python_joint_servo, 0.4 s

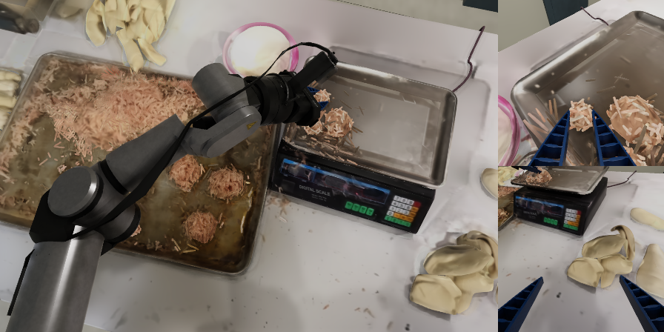R joints 51 -44 -70 -130 63 -66 52, 239 -408 142, 74 33 -58, 37 -93 -5, 101. L joints -84 30 -51 -58 -105 -45 -87, 634 -56 117, 57 -56 -60, -69 -72 0, 27. Camera 204 -11 820, 32 8 -94, 25 -97 0
right.servo_j([0.885, -0.771, -1.224, -2.268, 1.101, -1.146, 0.912])
right.gripper.move(0.101)
left.servo_j([-1.465, 0.526, -0.882, -1.006, -1.834, -0.794, -1.518])
left.gripper.move(0.027)

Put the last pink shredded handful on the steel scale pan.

left.servo_j([-1.488, 0.536, -0.877, -1.010, -1.827, -0.819, -1.525])
left.gripper.move(0.041)
